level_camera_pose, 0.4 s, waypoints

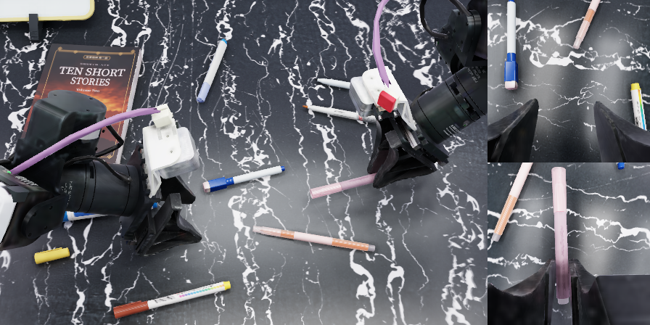R 173 650 401, -73 65 -22, -26 4 97, 10. L -60 650 342, 87 46 16, 21 -5 -98, 52. Camera 701, 1 84 54, 100 -1 0
R543662350427565478474504597010 L485662335587546516521495402052

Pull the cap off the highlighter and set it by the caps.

R527658348426565481477502597000 L490660339588543520523498403052
